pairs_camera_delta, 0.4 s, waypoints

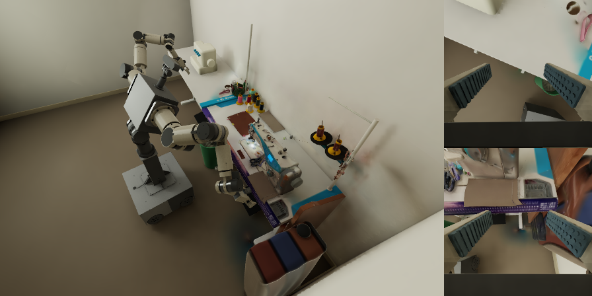R 171 286 1227, 58 33 75, 37 71 -60, 76. L -332 -699 1965, 28 34 90, 74 51 -43, 76. Base. Head 0 39. Camera 1254, 0 -65 -76

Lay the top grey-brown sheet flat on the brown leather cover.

R: position x=+0 y=+0 z=+0 rotation rx=+0.0 ry=+0.0 rz=-0.1 | L: position x=+0 y=+0 z=+0 rotation rx=+0.0 ry=+0.0 rz=+0.1 | base forward=+13 left=+14 turn_left=+0.5 | head pan=+0.0 tilt=-0.1
